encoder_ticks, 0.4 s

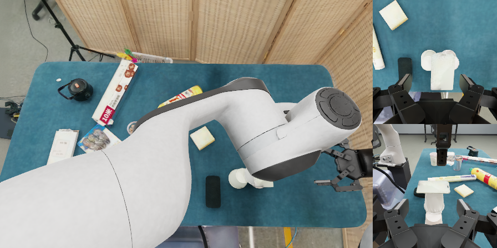R joints -6 20 -41 -119 44 72 157, 378 -394 239, -7 91 -42, 100 8 0, 76. L joints -14 19 -43 -104 14 118 -111, 384 -243 264, 0 -2 -100, 8 -100 2, 76. Camera 232 -36 865, 37 3 -93, 8 -100 0
1977,2271,1586,700,2550,2869,3830,76,1893,2268,1563,866,2212,3393,784,76

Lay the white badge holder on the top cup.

1977,2270,1586,700,2550,2869,3830,76,1958,2128,1550,783,2110,3368,886,76
